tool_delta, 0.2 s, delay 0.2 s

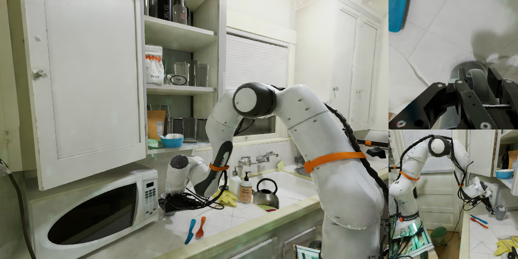R -112 487 886, -16 85 50, -95 0 -31, 34. Camera 541, 0 10 100, 100 0 0

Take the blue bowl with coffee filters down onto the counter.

R499498460501500502501
